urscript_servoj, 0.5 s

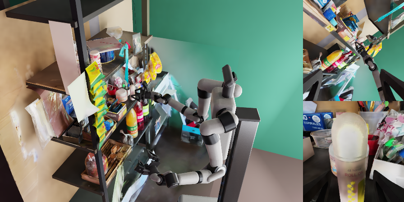R joints 6 6 32 -104 7 10 -30, 623 -413 46, 100 -2 0, -2 -100 0, 59. L joints 21 9 36 -125 39 71 -74, 459 194 37, 53 -83 16, -55 -20 81, 81. Torso joints 707. Base. Camera 287 1333 1197, 9 -82 -56, -99 -11 0
servoj([0.0997, 0.0991, 0.5616, -1.8222, 0.1215, 0.1822, -0.5266]) # right
rq_move(87) # right
servoj([0.3648, 0.1518, 0.6250, -2.1837, 0.6810, 1.2396, -1.2890]) # left
rq_move(27) # left
set_torso([0.707])
set_base([0.000, 0.000, 0.0000])

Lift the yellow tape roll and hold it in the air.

servoj([0.1493, 0.0990, 0.5713, -1.9134, 0.1352, 0.2070, -0.5266]) # right
rq_move(80) # right
rq_move(29) # left
set_base([0.000, 0.000, -0.0001])
